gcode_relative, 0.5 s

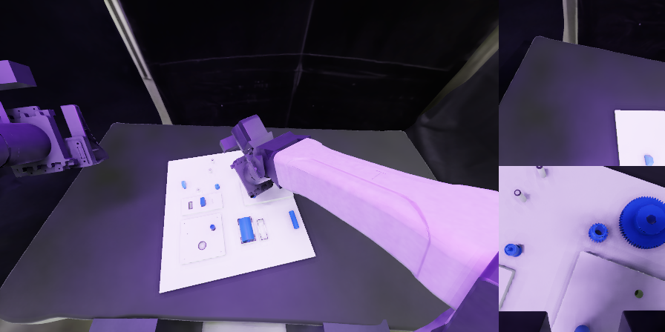R 353 -31 50, 37 23 -90, 53 -85 0, 13. L 338 320 218, 73 15 -66, 21 -98 1, 73. Camera 121 -17 510, 57 0 -82, 1 -100 0

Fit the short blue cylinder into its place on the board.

T1 G91 G1 X-18.5 Y17.3 Z32.1 A-0.6 B1.0 C3.3 S0.0
